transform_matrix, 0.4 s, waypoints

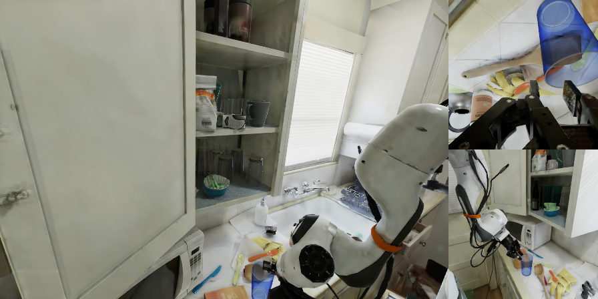R 402 37 355, 38 -48 -79, 85 52 10, 34. Camera 225 563 943, 64 -72 -26, -74 -67 5
matrix: -0.363 0.852 0.378 0.402 0.711 0.515 -0.478 0.037 -0.603 0.096 -0.792 0.355; gripper: 0.034

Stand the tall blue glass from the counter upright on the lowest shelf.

matrix: -0.361 0.857 0.369 0.421 0.718 0.508 -0.477 0.017 -0.596 0.093 -0.798 0.310; gripper: 0.033
